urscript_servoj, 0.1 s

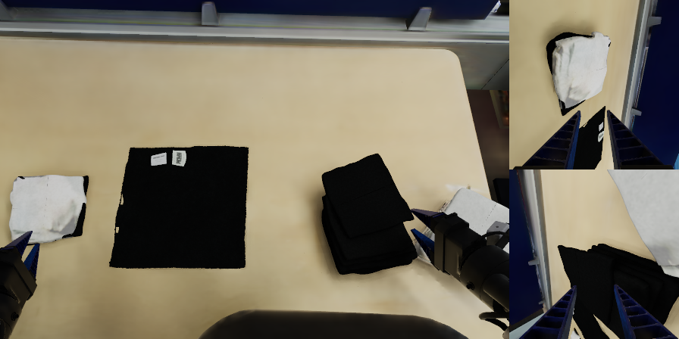R joints 6 -81 28 -115 -17 9 50, 376 -311 127, 72 27 -64, -60 -23 -77, 50. L joints 33 43 8 -103 63 4 15, 313 490 98, 85 15 -50, 49 9 87, 37. Camera 137 14 889, 41 2 -91, 4 -100 0
servoj([0.0962, -1.4162, 0.4829, -2.0097, -0.2937, 0.1490, 0.8811]) # right
rq_move(132) # right
servoj([0.5832, 0.7588, 0.1381, -1.7945, 1.1048, 0.0778, 0.2627]) # left
rq_move(163) # left

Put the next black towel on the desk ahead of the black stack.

servoj([0.0661, -1.4080, 0.5148, -1.9743, -0.2970, 0.1293, 0.8729]) # right
rq_move(131) # right
rq_move(161) # left
